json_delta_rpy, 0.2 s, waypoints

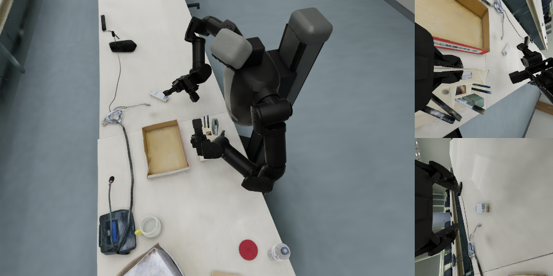R 364 -399 137, 54 -57 -62, 73 68 0, 92. L 260 -17 96, -4 -72 -70, -100 6 0, 4. Camera 379 680 1208, -13 -51 -85, -97 26 0

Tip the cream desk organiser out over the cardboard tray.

{"right": {"position": {"x": -0.6, "y": -0.2, "z": 0.0}, "rotation": {"roll": -0.2, "pitch": -0.1, "yaw": 0.2}}, "left": {"position": {"x": 1.4, "y": -0.7, "z": 9.6}, "rotation": {"roll": -0.1, "pitch": -0.2, "yaw": 0.5}, "grip": 0.00}}
